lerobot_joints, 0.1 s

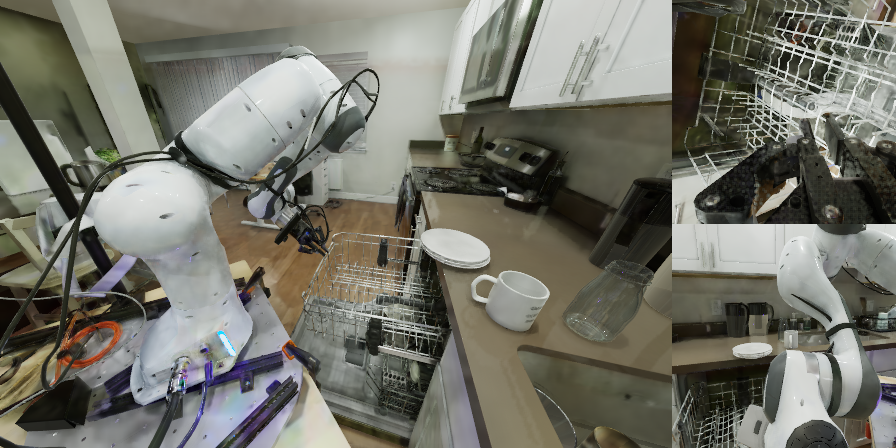R joints -12 55 56 -133 -96 85 59, 400 175 -71, 46 -65 -61, -60 28 -75, 17. Camera 27 -416 404, 52 72 -45, 81 -59 0
{"j1.pos": -11.7, "j2.pos": 55.5, "j3.pos": 56.4, "j4.pos": -133.2, "j5.pos": -96.4, "j6.pos": 85.4, "j7.pos": 58.7, "grip.pos": 20}

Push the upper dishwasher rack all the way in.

{"j1.pos": -5.4, "j2.pos": 61.0, "j3.pos": 54.4, "j4.pos": -126.3, "j5.pos": -97.6, "j6.pos": 88.6, "j7.pos": 25.5, "grip.pos": 8}
